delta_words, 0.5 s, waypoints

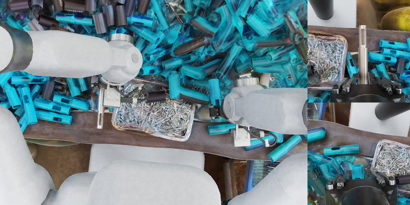R 189 1135 151, -6 100 8, -99 -6 -9, 27. L -152 1125 219, -26 96 -3, -96 -26 5, 21. Camera 1260, 0 99 16, 100 0 0

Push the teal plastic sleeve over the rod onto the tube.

R left 26 down 1 away 6 tipnear 1 ccw 21 tipleft 2 close 27 L right 13 up 3 away 8 tipaway 1 ccw 21 tipleft 3 close 21
